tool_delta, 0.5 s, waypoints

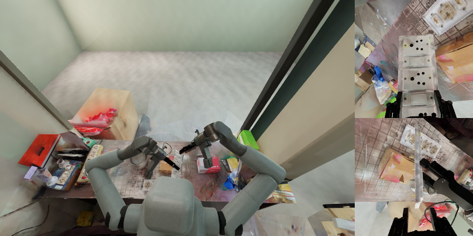R 34 784 393, -53 85 4, -78 -46 -43, 38. L -23 883 344, 50 86 -7, -63 41 66, 56. Camera 1102, -1 76 65, 100 1 0

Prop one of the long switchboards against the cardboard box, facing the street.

R500503552499501500501 L500500500500500500487
